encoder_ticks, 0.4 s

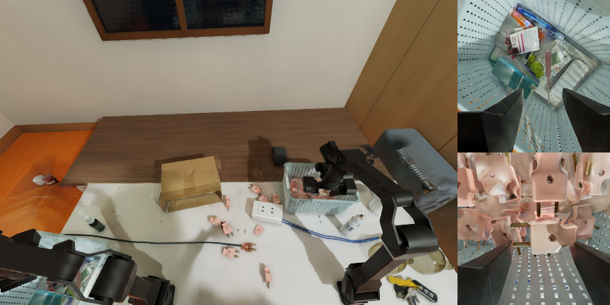R joints 3 98 77 -66 1 9, 317 -294 98, 5 -1 -100, -11 -99 0, 54. L joints 81 85 88 -82 -1 54, 43 592 211, 2 20 -98, 45 -88 -17, 40. Camera -74 67 817, 66 1 -75, -2 -100 -3
2084,3165,2925,1296,2054,2153,54,2967,3011,3051,1118,2041,2667,40

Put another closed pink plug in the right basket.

2084,3168,2901,1324,2054,2153,71,2967,3011,3051,1118,2041,2667,40
